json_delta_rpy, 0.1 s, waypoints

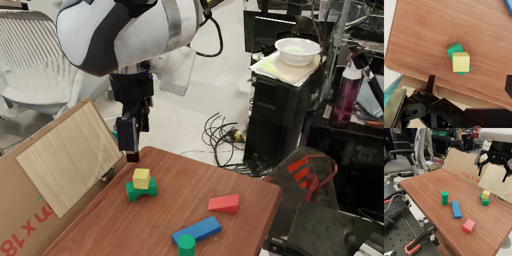R 633 -129 132, -1 0 -100, -37 93 0, 88. Camera 284 324 574, 38 -72 -58, -89 -46 0

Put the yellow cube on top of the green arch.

{"arm": {"position": {"x": 2.1, "y": -2.2, "z": -0.9}, "rotation": {"roll": 0.1, "pitch": -0.3, "yaw": -0.1}}}
